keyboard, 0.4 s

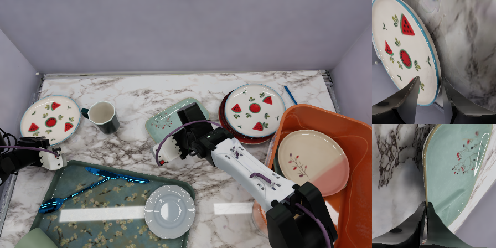R -4 727 330, -45 82 35, -45 -55 70, 4. L -467 743 305, 30 70 65, 4 67 -74, 32. Camera 772, 0 89 45, 100 0 0

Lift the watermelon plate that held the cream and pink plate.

R> d1 f2 s2 k1 x4 L> x1
